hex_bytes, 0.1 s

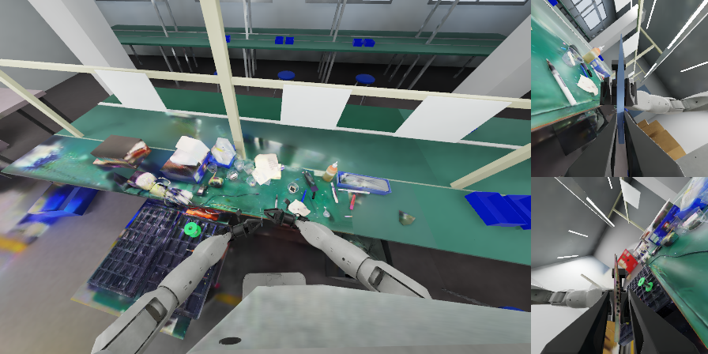R -1 761 288, -95 -23 22, -7 82 57, 28. L -32 785 244, 93 -15 32, 6 -82 -56, 10. Base. Camera 896, -1 83 56, 100 1 0

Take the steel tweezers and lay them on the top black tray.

85D8097458028067F6AC98617FA6D687D8387FAFFF800800800
